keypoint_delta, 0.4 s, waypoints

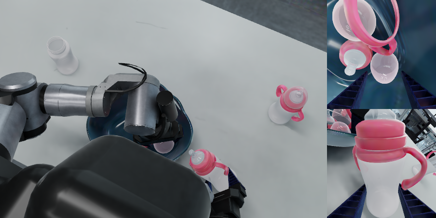R 147 961 130, 1 51 86, 81 -51 29, 60. L -3 995 225, 15 99 -3, 98 -14 13, 68. Camera 1037, 0 95 31, 100 0 0

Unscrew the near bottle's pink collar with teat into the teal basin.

R500500500532480511467521488 L502418486554466502542508494
